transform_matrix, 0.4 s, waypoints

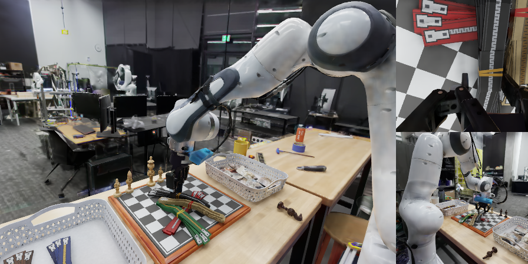R 563 108 46, -5 12 -99, -40 91 13, 42. Camera 58 498 443, 70 -67 -24, -68 -73 6
matrix: -0.913 -0.404 -0.054 0.563 -0.408 0.906 0.116 0.108 0.002 0.128 -0.992 0.046; gripper: 0.042

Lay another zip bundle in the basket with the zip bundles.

matrix: -0.912 -0.406 -0.051 0.561 -0.410 0.905 0.114 0.108 0.000 0.125 -0.992 0.048
